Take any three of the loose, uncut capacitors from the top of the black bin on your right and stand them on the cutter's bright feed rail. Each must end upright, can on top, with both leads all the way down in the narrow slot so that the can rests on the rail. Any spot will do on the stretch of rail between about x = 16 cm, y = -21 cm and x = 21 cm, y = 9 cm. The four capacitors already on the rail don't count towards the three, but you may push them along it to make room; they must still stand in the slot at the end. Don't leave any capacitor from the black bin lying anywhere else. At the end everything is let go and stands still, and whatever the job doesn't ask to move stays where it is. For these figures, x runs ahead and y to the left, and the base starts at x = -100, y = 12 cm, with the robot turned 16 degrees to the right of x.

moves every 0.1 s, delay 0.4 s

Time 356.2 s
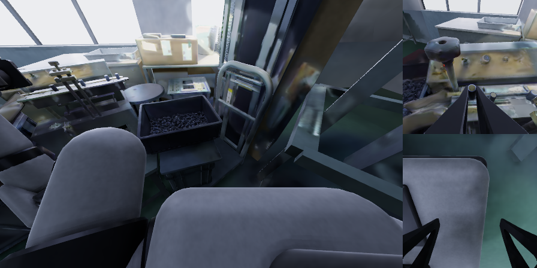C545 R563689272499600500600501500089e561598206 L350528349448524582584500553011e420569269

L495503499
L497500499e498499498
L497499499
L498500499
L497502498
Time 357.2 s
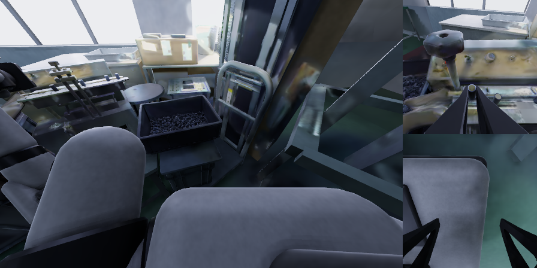C545 R563689272499600500600501500089e561598206 L349530350445526579582499557011e420569270

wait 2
L499503501
L497505501502500501490
L496507501
L497507501501500501490
L499507501
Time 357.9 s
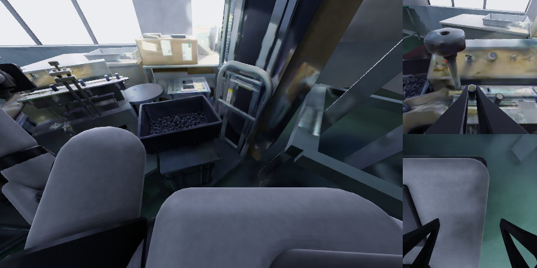C545 R563689272499600500600501500089e561598206 L348531350445526579582499558011e421569270

L500507500
L501508500
L501507500
L501506500
L501506500
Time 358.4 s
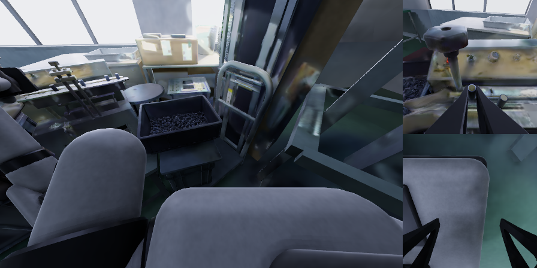C545 R563689272499600500600501500089e561598206 L347533350444523579582500558011e421571269

L501506500
L501506500
L501506500
L501505500
L501505499
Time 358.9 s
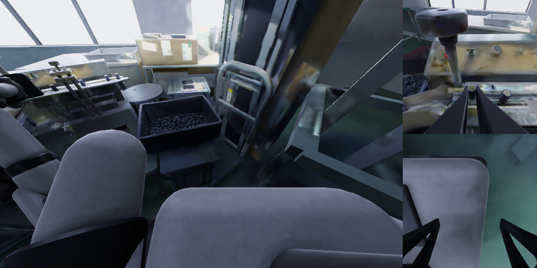C545 R563689272499600500600501500089e561598206 L347537350444524579582499558011e422573268

L501504499
L500505499
L500507499
L500507499
L500506499
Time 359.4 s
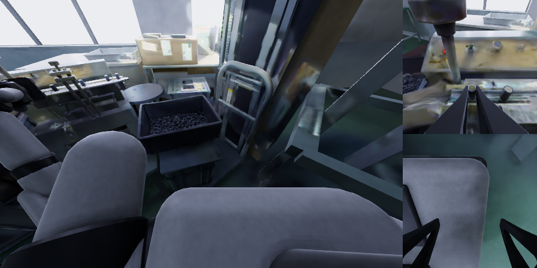C545 R563689272499600500600501500089e561598206 L347539350444523580582499557011e423574267

L500506499
L500506500
L500505499
L499505499
L500500500500500500490
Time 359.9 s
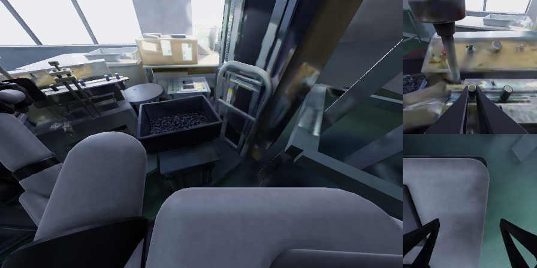C545 R563689272499600500600501500089e561598206 L347539350444522580582500558011e423575267

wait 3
L500500500500500500514
L500500500500500500511
L500500500500500500510
L500495501
L500494501
L500495501
L506482495503501502500
L512468489505502503500
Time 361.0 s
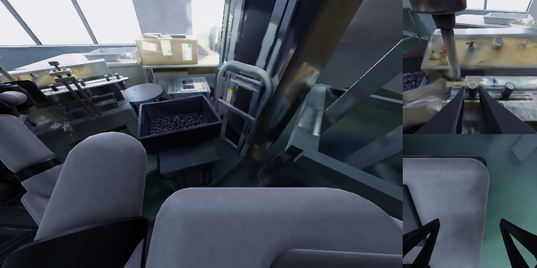C545 R563689272499600500600501500089e561598206 L347541350444523579581500558021e424576267

L520451486506504505500
L524446490506505506500
L525439499506505508500
L526439508504505508500
L529448522500506508500
L533455534497507509500
L528471535494505508500
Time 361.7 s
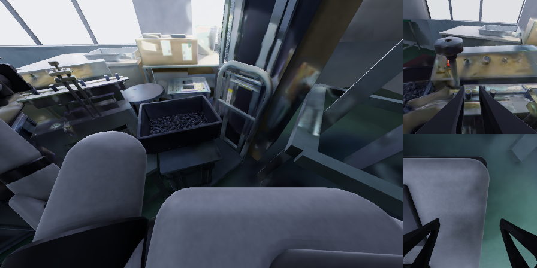C545 R563689272499600500600501500089e561598206 L353524345446514583584500555021e422573267

L521483529493503506500
L518491527493503505500
L512492517496502503500
L512495517495501504500
L515500523492502504500
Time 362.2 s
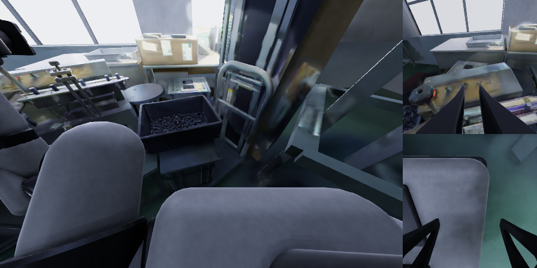C545 R563689272499600500600501500089e561598206 L368505359454511588589513544021e418561273

L522503530490504505500
L512498516494502504500
L512499514494502504500
L516506520491503503500
L523510526489505504500
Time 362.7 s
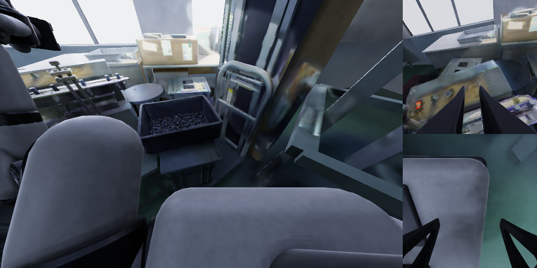C545 R563689272499600500600501500089e561598206 L377506372459521589590524536021e416553277

L513501514494502503500e496480501
L512500512494503503500e496479500
L517506517491505504500
L523512521489506504500
L523511518490506504500
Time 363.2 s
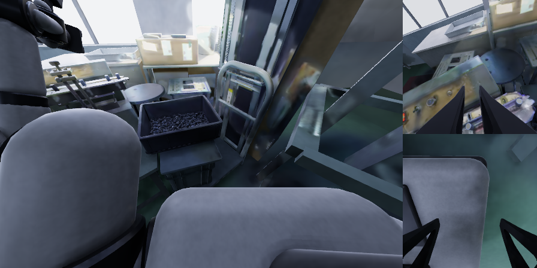C545 R563689272499600500600501500089e561598206 L386512383463533587591533526021e415544280

L523509516490507503500
L521508515491506503500
L521510514491506503500
L524512514490508502500
L525512513491508501500e509478506
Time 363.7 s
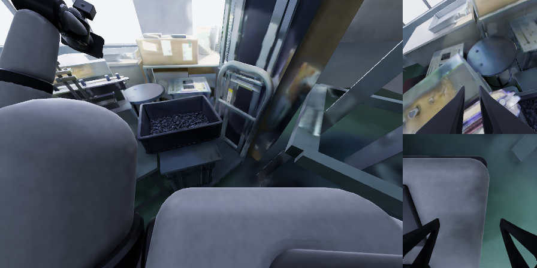C545 R563689272499600500600501500089e561598206 L396520392470547583591541510021e416534282

L524512511491508502500
L526513510490509501500
L525511509492508501500
L526513508492509501500
L527517506490510501500
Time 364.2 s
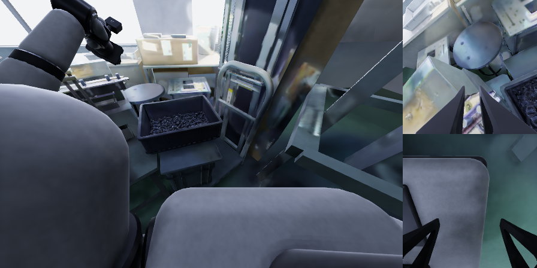C545 R563689272499600500600501500089e561598206 L406530398477562575589545491021e419524285

L524516505491508500500
L525515504491509500500
L526517502490510500500
L524515501492509500500
L524516499492509500500
